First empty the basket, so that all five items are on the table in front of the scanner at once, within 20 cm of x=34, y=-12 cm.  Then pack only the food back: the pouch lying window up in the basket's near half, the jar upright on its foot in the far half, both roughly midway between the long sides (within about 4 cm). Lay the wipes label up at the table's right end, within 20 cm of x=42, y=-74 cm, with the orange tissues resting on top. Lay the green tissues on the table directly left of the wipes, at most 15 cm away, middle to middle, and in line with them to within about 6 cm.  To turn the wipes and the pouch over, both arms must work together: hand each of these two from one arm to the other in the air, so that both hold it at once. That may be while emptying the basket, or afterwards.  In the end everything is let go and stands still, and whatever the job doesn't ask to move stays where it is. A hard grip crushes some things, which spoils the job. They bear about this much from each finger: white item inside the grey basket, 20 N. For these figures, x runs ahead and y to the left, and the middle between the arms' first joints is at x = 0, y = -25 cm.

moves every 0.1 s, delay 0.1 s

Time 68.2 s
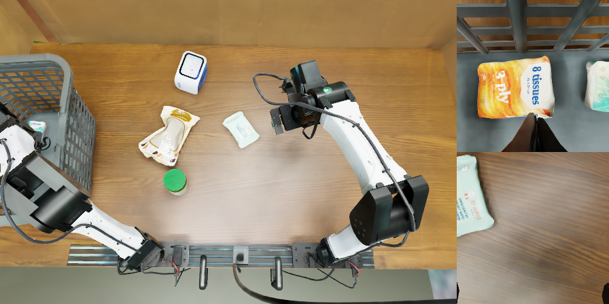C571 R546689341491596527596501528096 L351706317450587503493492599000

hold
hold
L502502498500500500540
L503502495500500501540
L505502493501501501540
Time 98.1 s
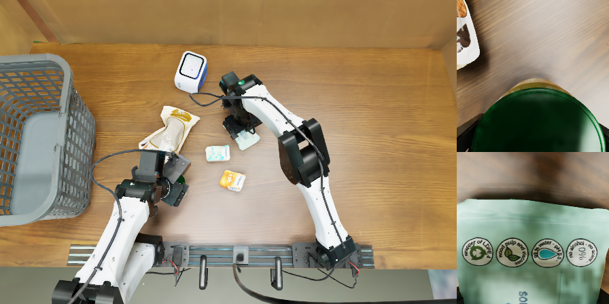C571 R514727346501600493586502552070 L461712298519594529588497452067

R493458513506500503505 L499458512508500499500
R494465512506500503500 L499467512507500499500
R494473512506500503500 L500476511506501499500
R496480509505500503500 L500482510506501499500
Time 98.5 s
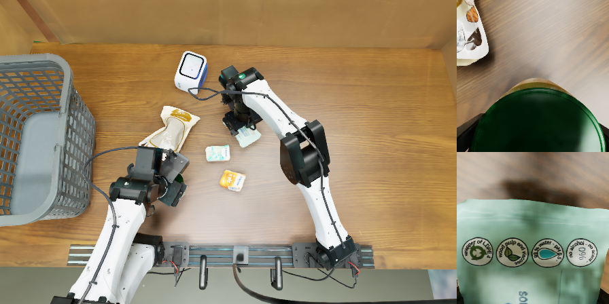C571 R513721347502600493586502552070 L461706298519594529588497452067

R496481509505500503500 L499483509505500499500
R496481509505500503500 L499483509505500499500
R496481509505500503500 L500483509505501499500
R497483508505500502500 L500486508505501499500
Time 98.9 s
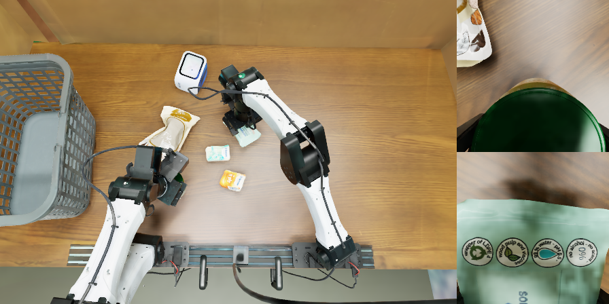C571 R513720347501600494586502552070 L461704298519593530588497452067

R498486506504500502500 L501491505503501499500
R499488504 L500496501
R500489503
R500492502
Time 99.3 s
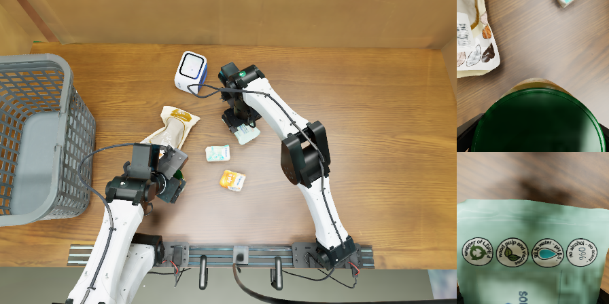C571 R512717349499600497586502552070 L461701300520592533587498452067

R500497501
hold
R501503500
R501503500
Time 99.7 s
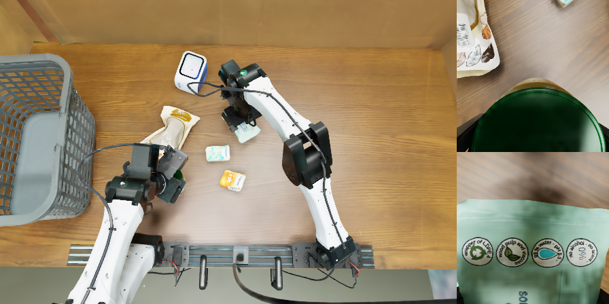C571 R512715349499600498586502552070 L461701300521592533587498451067

R501503499
R501503499
R501503499
R501503498
R501503499
R501503499
R510502499498501499500 L496493502501498501500
R518501500498502499500 L492485503501496501500
R536499500497504499500 L482468508503492502500
R554495502496506499500 L474455511504489503500
R569489505497507500500 L465442516506487504500
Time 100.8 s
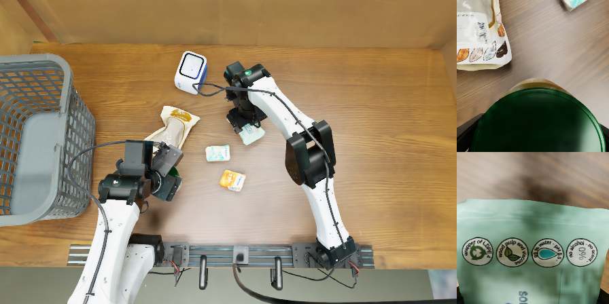C571 R519717348501600494587502549070 L458694301518592534590498457067

R577488506498507500500 L460436518507485505500
R580489503499507500500 L456435519507484505500
R580492502499506500500 L454437519506484505500
R580493500499506500500 L451439519505483505500
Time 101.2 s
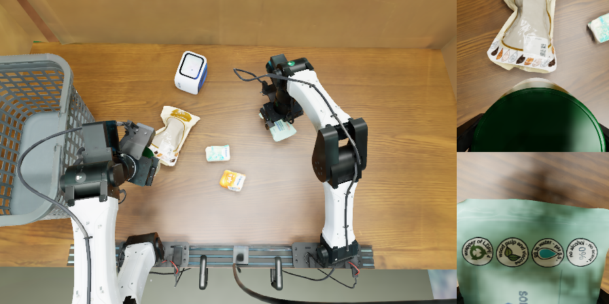C571 R545713349501600491593503537070 L445671306508589545597503475067

R580494500500506500500 L450440520505483505500
R580495499500506500500 L447443521506482505500
R580495498501505500500 L444446521506482505500
R581497497501505500500 L441454520505482505500
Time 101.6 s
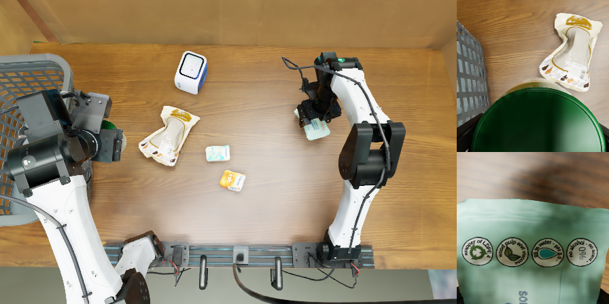C571 R573711349499600491597503525070 L428648313495585553600509496067

R581498497502505499500 L439461520505482504500
R581499497503505499500 L437474519504483503500
R580500500504506499500 L436483518503483502500
R578506503505506500500 L434498518501483500500
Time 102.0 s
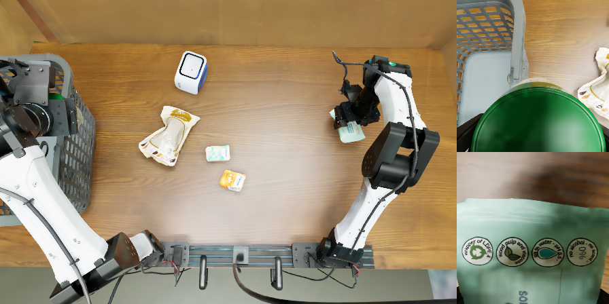C571 R601710346499600493599502513070 L408633320480579558598513516067

R577516503504506500500 L431508520500482499500
R558535501501504502500 L435522520499483498500
R541546500499503503500 L440530520499484498500
R520545501498500503500 L446545519497485495500
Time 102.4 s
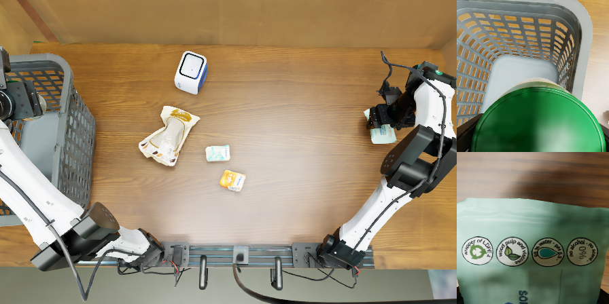C571 R626712345501600499600499502070 L388635327471579555594512532067

R506540502498498503500 L449556520496484493500
R499535500498498503500 L454573520494483490500
R496535496497498503500 L459587519492483487500
R494532493496499504514 L466592516491483486500
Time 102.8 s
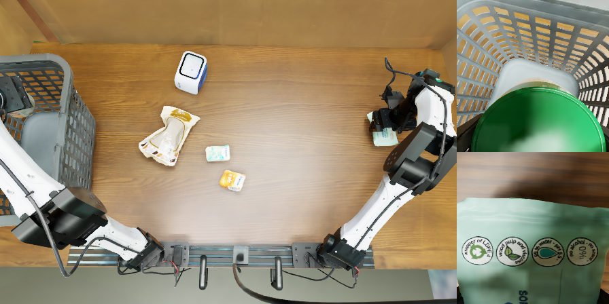C571 R631720347502600502600498501070 L372649335468580550589508544067

R493527493495499504508 L471592514492483487500
R494522494496499504515 L477594511492482488500
R495520495496499504509 L481595509492481489500
R495511495496499504506 L488591505492483490500
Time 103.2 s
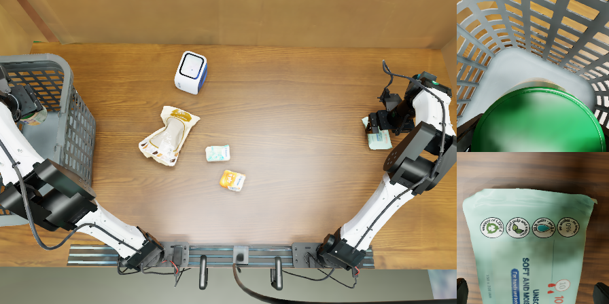C571 R631722347502600501600498502086 L363675342471586541583500556067

R495502495496499504500 L493586502492485492500
R492482496498497503500 L498568498494489494500
R491463500500495501500 L501554496495493496500
R473457496502488499500 L503543496496496498500
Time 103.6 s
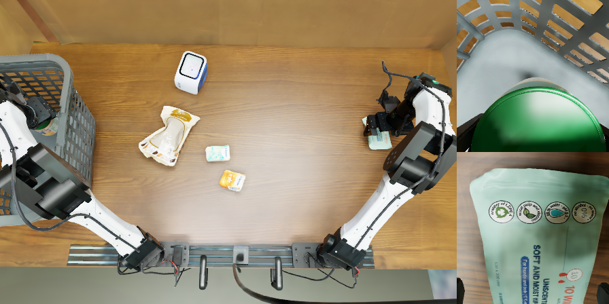C571 R629721343498600495600502502089 L359696343473590534575497566067

R455452494504481497500 L504538496496497499500
R433457485503476498500 L505533495495498498514
R423468478500474499500 L506528494495498498508
R420483472498475500500 L505524495495498498515
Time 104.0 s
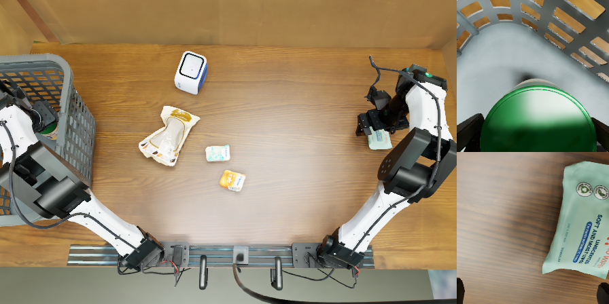C571 R613708340499600496598501520089 L359701343472589535574497567075

R421491470497476500500 L506525494494498497509
R422494469498477500500 L509517491494498497506
R423494469499478500500 L511508489494498497500
R423494469500479501495 L515490484496498496500
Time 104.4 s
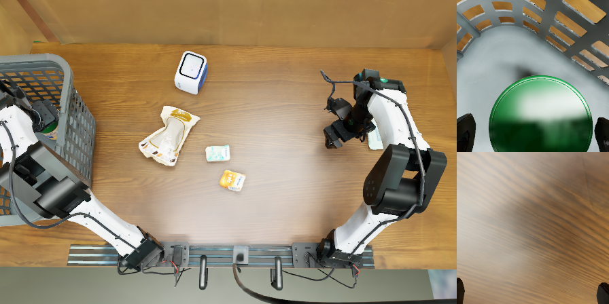C571 R585705330500600491588504547089 L359701343472590534573497568086

R423495469501480501495 L517469482499498496500
R423497468501481502495 L513444485505496495500
R423498467501482502500 L508425490511495495500
R423499466501483502500 L505416495515494496500
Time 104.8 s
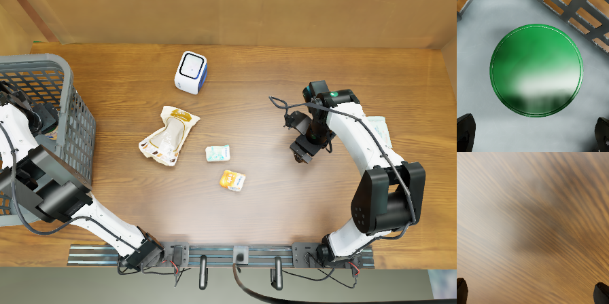C571 R559704321503600492571504570084 L365694337479593529572494569086

R422500465501483503500 L508417495515495495500
R422500464501483504500 L519420499513498497500
R422500464501484504500 L526423502512500500500
R428500467501486504500 L539430504508504504500
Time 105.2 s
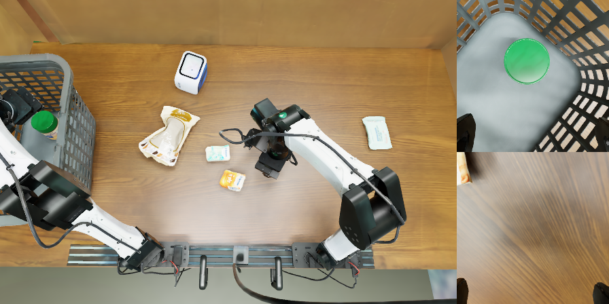C571 R533704310504600494550503586083 L367670334483591538568483571086

R432501473502488504500 L548435504504508507500
R447502481501492503500 L562450509498514511500
R460502486500495502500 L565462509492517515500
R477501494 L570481507486522518506
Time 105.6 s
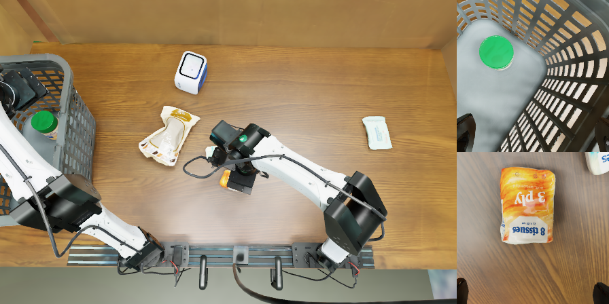C571 R513705301503600498534501594083 L384651336483589543576484563086

R487501498 L572492506482525521506
R492501500 L567506502480525519500
R492501500 L562518500479523517500
R492501500 L557530500478522515500
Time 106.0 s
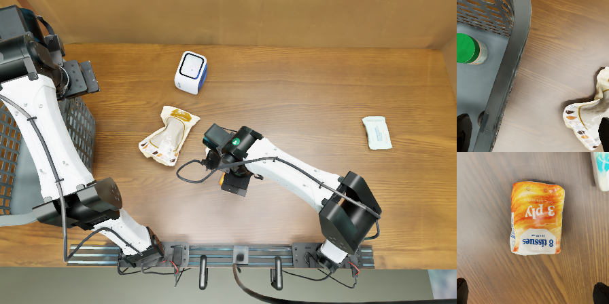C571 R510705301503600498533501594083 L411648340480591535592506538092

R493501500 L558537500478523514500
R495501499 L559543501479524513505
R496500499 L558549502479524512505
R497500499 L555556503479524511500
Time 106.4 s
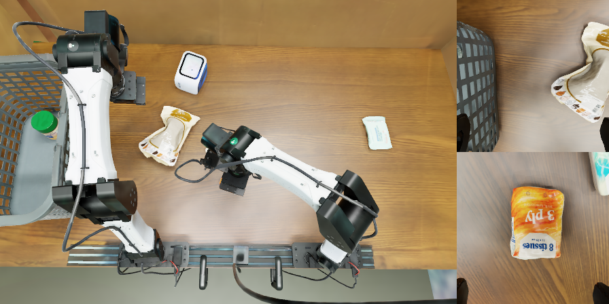C571 R509705301502600498534501594083 L434659341477595522597522508095

L553563506479524511500
L550572506478524511500
L548574504479524511500
L539571502481523512500
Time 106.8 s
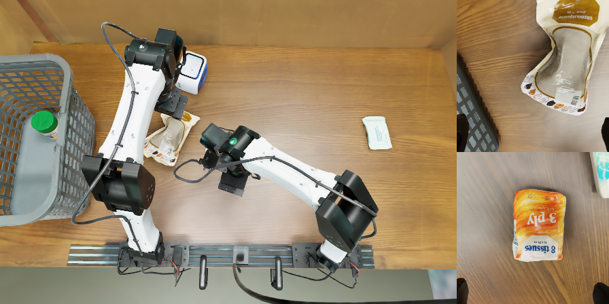C571 R509705301502600497534502594083 L454677343473596510593528477096

L531567499483522512500
L519553498487517511500
L511541496489513510500
L503525497493508507500
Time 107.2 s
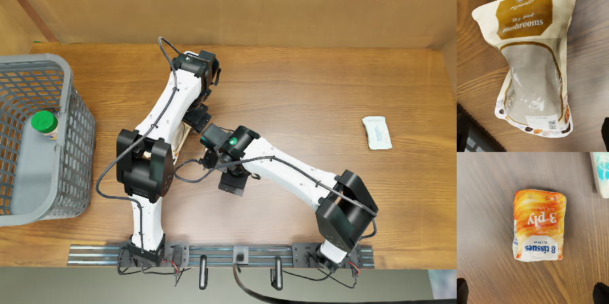C571 R509705301502600497534502594083 L466695344467594502584530454096

L499516497496505506500
L497512496497504505500
L497511495497503505500
L498510495497503504500
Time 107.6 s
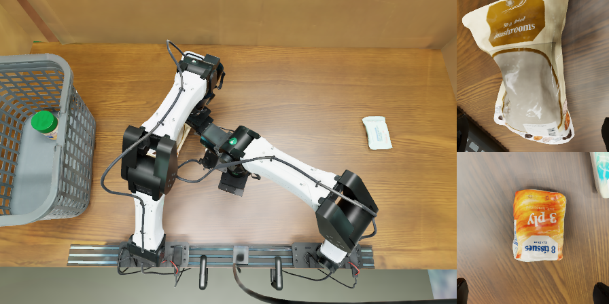C571 R509705301502600497534502594083 L467698344465594501581531450096

L498509496497502504500
L499508497497502503500
L499506498498501502500
L499505498
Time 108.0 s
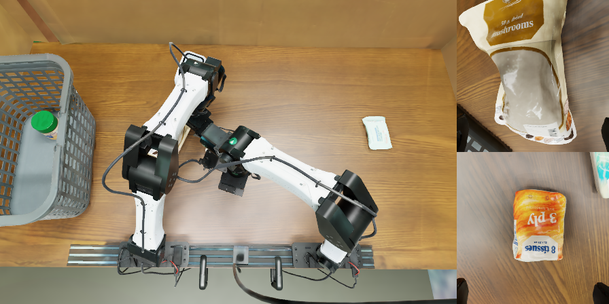C571 R508705301502600497534502594083 L466700344463593500579532448096

L499503499
hold
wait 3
R499509502500501500500 L497506500501500498500
R498518504500502500500 L493511500501500495500
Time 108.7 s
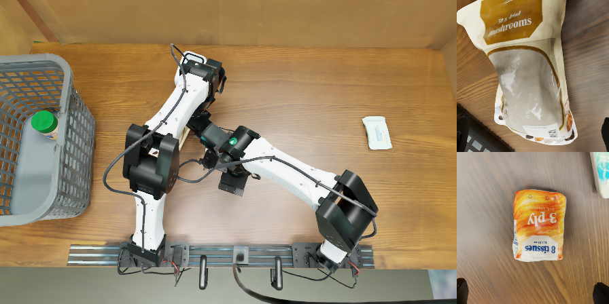C571 R508705301501600498534502594083 L466701344462592500579533448096

R499533505500504499500 L485518499501500492500
R503546502499505498500 L480520499502500488500
R509548497497505496500 L479519498502500489500
R513543494497504495500 L485515499503501491500
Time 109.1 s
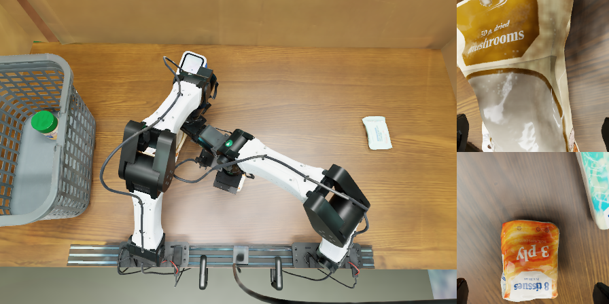C571 R504714304498600500536500593083 L462713344467594500580528448096

R513533495497503496500 L493510500503501493500
R512528495498502497500 L495507500502501495500
R512520495498502497495 L495506500502500496500
R512513495498502496495 L496507499501500496500
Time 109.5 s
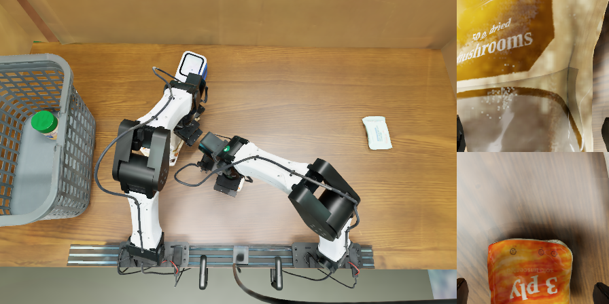C571 R505724304498600500537501593082 L458720344470595503580527447096

R511508496498502497494 L498503498500499496500
R510507497498502497494 L500499498500499496500
R510506496498502497494 L500497500501499496495
R510506497499502497494 L500497500501499496495
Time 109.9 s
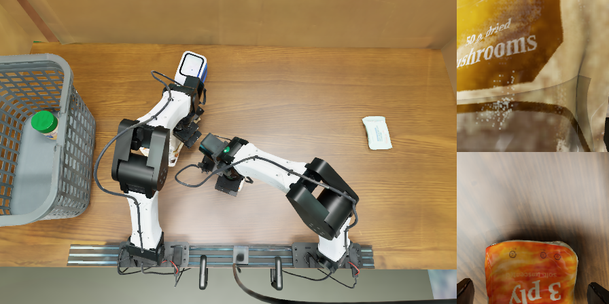C571 R505725304499600499537501593074 L457722344470595503580526446095

R509505496499502498494 L500496500500499496494
R507504498499501498494 L501495501501498497495
R503501500500500499494 L501495501501499497494
R501499501501500500494 L501495501501499498495
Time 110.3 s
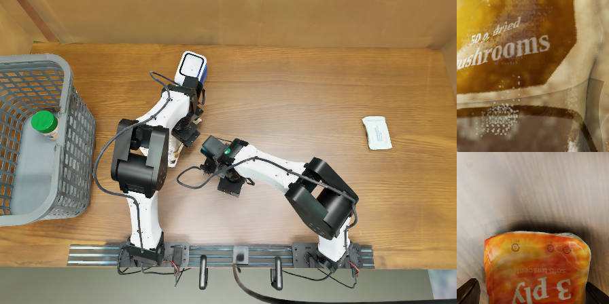C571 R507726302501600497538502592066 L457722343471596502581525447088

R501499501500500500494 L502495501501499498494
R500499500500500500494 L502494501501499499494
R500499501500500500494 L501495502502500499494
R500499501500500500494 L501495503502500500494
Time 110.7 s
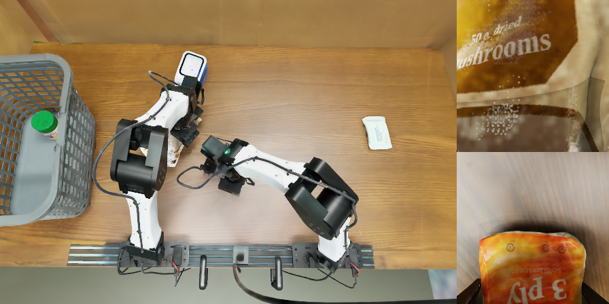C571 R507726302501600497538502592058 L457722343473596502582524447083

R500499501500500500494 L499496502501500501495
R499499501500500501494 L498497501501500501495
R499499501500500501494 L498497503501500501507
R500499500500500500494 L498497502
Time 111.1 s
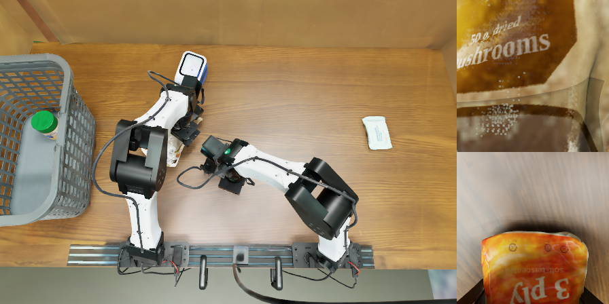C571 R507726302501600497538502592052 L458722343475597502582522447082

R500499501501500500495 L498498502
R500499501501500500495 L498498502
R500493500500500500507 L499492502
R499487500 L499485502
R498476501 L501475503
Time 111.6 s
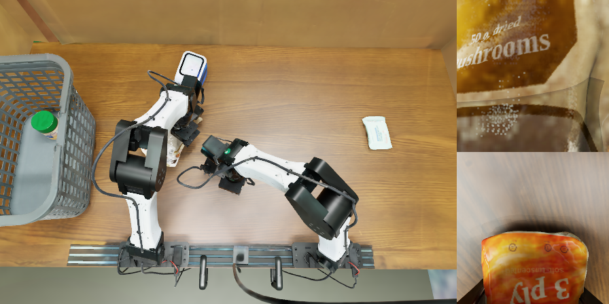C571 R508726302502600497538502592052 L458721343475597502582522447082

R495465504502500503500 L502467505
R490460508504500505500 L503468506
R488460509505500506500 L504473506
R490471508504500505500 L504485504
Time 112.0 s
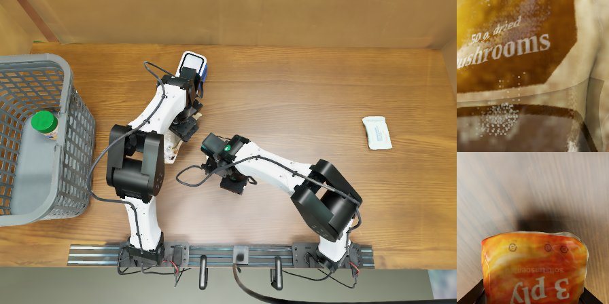C571 R509720301505600495538503592052 L458711343474597502582523447082

R492481506503500504500 L503493502
R493486505503500504500 L502498502
R493487505503500504500 L501498502
R494487505503500504500 L501498502
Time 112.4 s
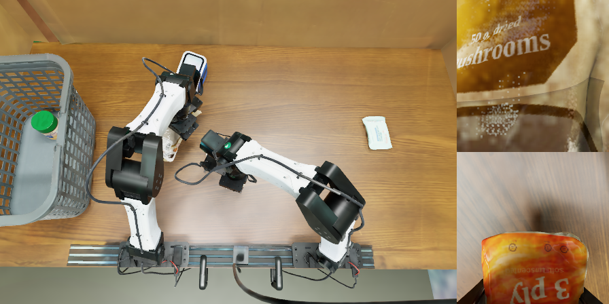C571 R508717301504600495538503592052 L458709344474597502582523447082

R494487505503500504500 L502498502
R494488505503500503500
R496492504502500502500
R498497501
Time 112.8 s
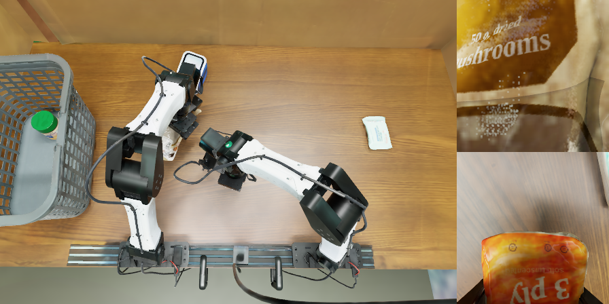C571 R507714302501600498538502592052 L458708344474597503582524448082

R500500499 L501502499
R501500499 L501502499
L501502499
L501502499
L501502499
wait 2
L499502499
R508499503499502500500 L496494498500500502500
R516498507499504500500 L492486496501499503500
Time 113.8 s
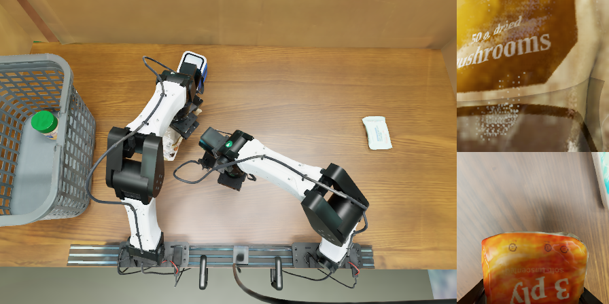C571 R507714303501600498538502592052 L458708344474597503582524448082

R535497515498509499500 L484467493503499505500
R551497518496513498500 L477449492507498507500
R568499521494516497500 L469430492511497510500
R574499523494517498500 L463420492513497512500
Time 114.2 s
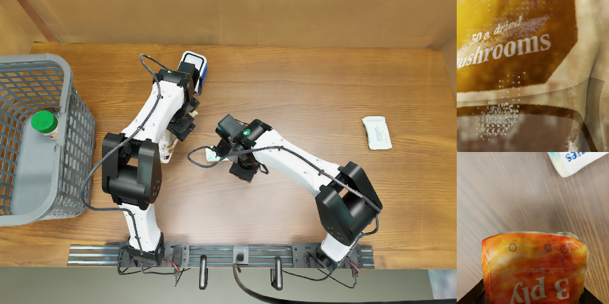C571 R518711309501600498551502586052 L455700340469595502581528448082

R577498523494518499500 L456419490513496513500
R576498522494517499500 L453420488513496513500
R575499521495517500500 L451424486512497513500
R573499523496516500500 L450426485512497512500
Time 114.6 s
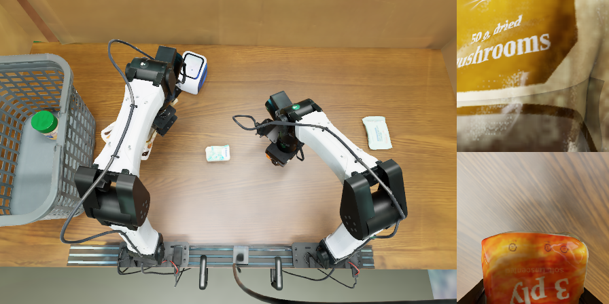C571 R545708319501600493573504569052 L443674336458590512579543456082

R573496525497516500500 L449432484510498511500
R572495529498516501500 L448438482509498510500
R574500530498516500500 L446445480507498508500
R575505529497516500500 L444449478506498506500
